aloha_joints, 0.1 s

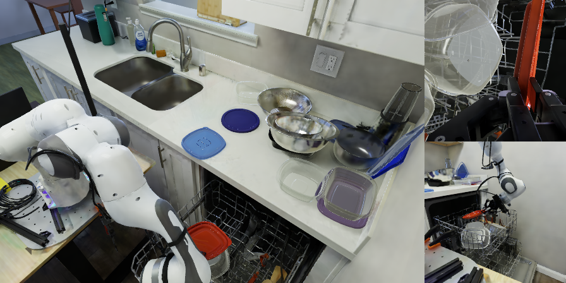R joints 5 59 -14 -89 64 102 -61, 578 109 -159, -22 78 -59, -15 57 81, 15. Camera 838 -208 776, -42 61 -67, 83 56 0
[0.084, 1.023, -0.250, -1.551, 1.115, 1.781, -1.062, 0.17]

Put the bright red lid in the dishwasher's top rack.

[0.058, 1.044, -0.236, -1.518, 1.127, 1.746, -1.062, 0.00]
